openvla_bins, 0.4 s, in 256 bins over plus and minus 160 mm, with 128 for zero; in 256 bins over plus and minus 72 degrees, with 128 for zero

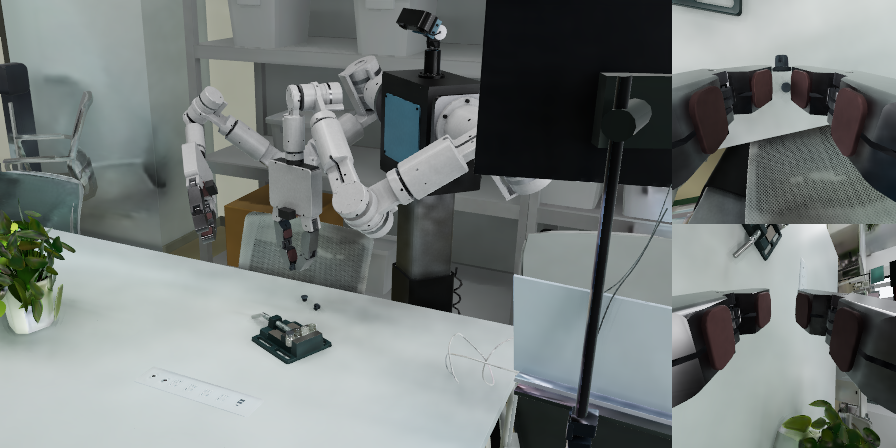R -349 27 1945, 19 77 -61, -24 -56 -79, 38. L -104 110 1933, 1 94 35, -72 -23 65, 24. Camera 885, 0 -94 -34

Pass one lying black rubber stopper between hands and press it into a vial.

150 128 116 128 128 128 95 93 109 96 147 162 147 59
